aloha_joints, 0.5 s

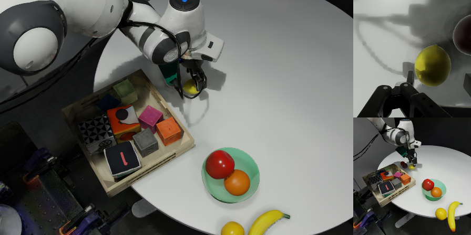R joints 13 46 -11 -99 11 151 16, 691 23 49, 12 -3 -99, 32 95 1, 71. Camera 219 -434 986, 32 37 -87, 75 -66 0
[0.221, 0.798, -0.190, -1.732, 0.185, 2.636, 0.284, 0.81]

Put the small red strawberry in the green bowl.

[0.205, 0.700, -0.145, -1.735, 0.112, 2.478, -0.016, 0.80]
